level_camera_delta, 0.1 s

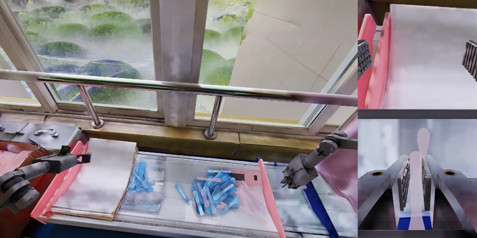R 534 782 378, 3 100 6, 8 -7 99, 12. L -420 647 439, 2 69 72, 100 1 -4, 81. Base. Camera 808, 2 69 72, 100 -3 0

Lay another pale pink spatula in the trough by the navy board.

R502511500500500500499 L500500500 B500500500
